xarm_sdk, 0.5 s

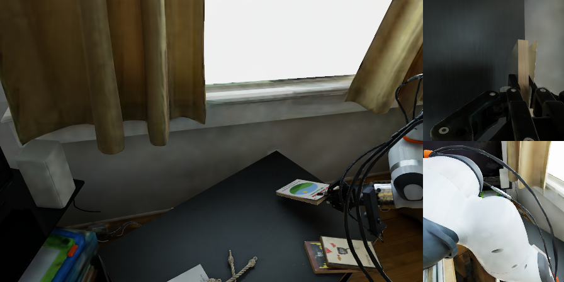R 502 -195 124, 60 62 -50, 52 17 84, 12. Camera 24 450 862, 73 -32 -60, -35 -93 6
arm.set_servo_cartesian([502.5, -194.7, 124.1, 120.9, -13.1, 128.4])
arm.set_gripper_position(114)

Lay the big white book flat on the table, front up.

arm.set_servo_cartesian([504.1, -195.4, 122.1, 120.8, -13.0, 128.5])
arm.set_gripper_position(3)
